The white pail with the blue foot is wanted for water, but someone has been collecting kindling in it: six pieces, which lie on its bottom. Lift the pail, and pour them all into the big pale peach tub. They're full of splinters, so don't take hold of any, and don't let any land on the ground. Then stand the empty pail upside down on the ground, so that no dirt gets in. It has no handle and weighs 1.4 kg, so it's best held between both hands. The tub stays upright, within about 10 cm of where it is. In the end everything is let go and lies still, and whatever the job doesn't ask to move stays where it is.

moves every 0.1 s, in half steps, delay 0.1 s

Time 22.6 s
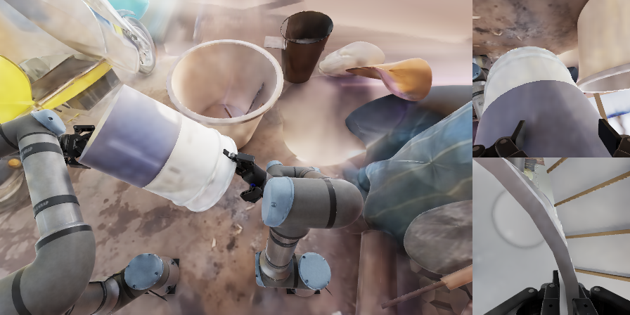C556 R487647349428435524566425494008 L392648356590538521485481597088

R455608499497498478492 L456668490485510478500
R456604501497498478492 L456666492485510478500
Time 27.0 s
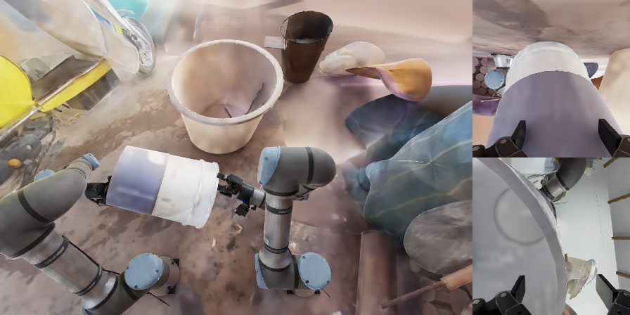C556 R476697352411465531536407498087 L373725354600506505495504600088

R627420550473538506500
R599380570465532509500
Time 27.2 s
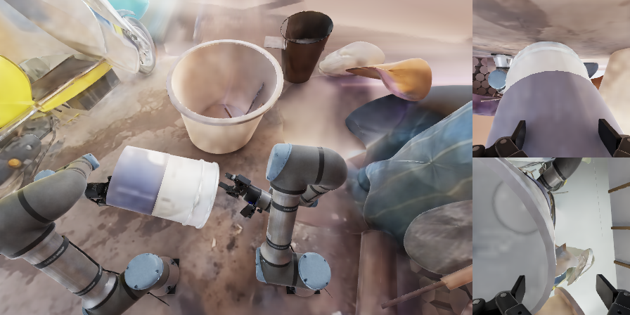C556 R485694354415466540537407499087 L373725354600506505495504600088

R563362586459524512500 L500498500
R534354596455518513500 L502498500
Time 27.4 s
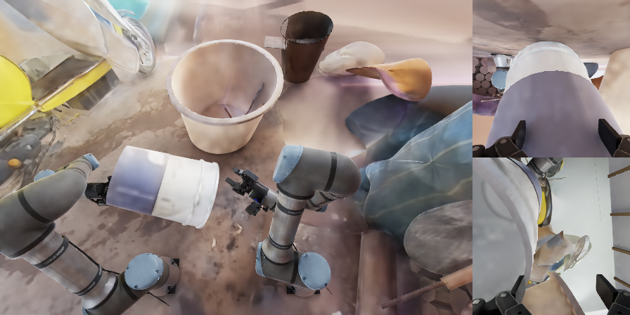C556 R490687358418468548539408504087 L373725354600506505495504600088

R512366595451512509500 L504492499
R493380592448508506500 L508486499
